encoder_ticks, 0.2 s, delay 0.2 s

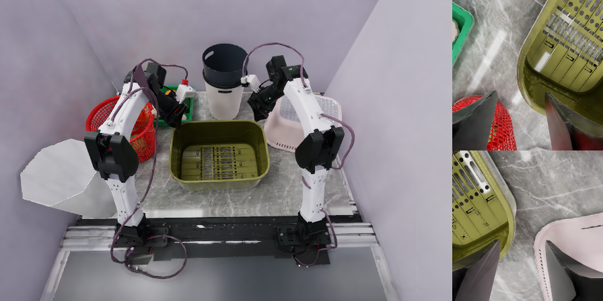R joints 14 126 132 -76 -23 -43, 446 -148 207, 22 48 -85, 89 -46 -3, 56. L joints -11 116 117 -73 24 42, 414 188 194, 19 -45 -87, -83 -55 10, 58. Camera -124 7 864, 51 -3 -86, -2 -100 2
2205,3479,3553,1181,1781,1553,56,1928,3373,3374,1217,2326,2521,58

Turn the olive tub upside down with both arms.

2210,3488,3545,1150,1769,1561,56,1928,3373,3374,1217,2326,2521,59
